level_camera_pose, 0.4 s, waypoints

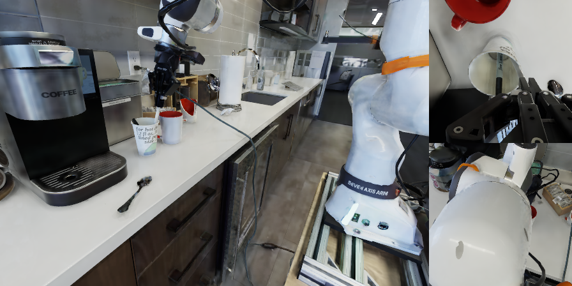R -166 159 650, -20 97 -11, 77 8 -63, 6. Camera 342, 2 41 91, 100 -6 0
R459540413480597489577508437006

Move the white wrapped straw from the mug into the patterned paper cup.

R457542413479597489577509437047
